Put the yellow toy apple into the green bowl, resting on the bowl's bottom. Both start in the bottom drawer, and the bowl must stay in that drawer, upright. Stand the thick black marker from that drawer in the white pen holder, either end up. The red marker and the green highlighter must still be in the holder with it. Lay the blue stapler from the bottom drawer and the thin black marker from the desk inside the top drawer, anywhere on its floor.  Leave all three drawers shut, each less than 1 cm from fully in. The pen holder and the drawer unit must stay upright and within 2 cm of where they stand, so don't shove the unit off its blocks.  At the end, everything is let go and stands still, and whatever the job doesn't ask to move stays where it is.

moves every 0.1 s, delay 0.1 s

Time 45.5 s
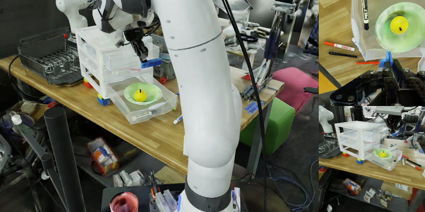C532 R484624536520596519453493588007e502524414

R492454539504492503493
R488465542502494501493
R486478538501496501493
R480492541500497499493e474525531
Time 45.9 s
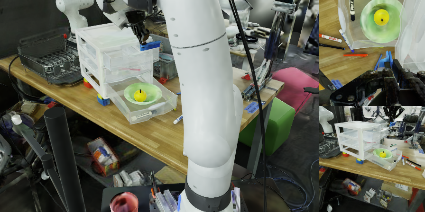C532 R483611544515596524449487585007e504523415

R477502542e470530536
R476507542
R479508538
R482510533
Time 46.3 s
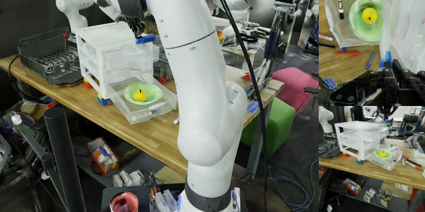C532 R478609554516596525448487584007e499529422

R484512527
R486512522
R488511519
R490509516
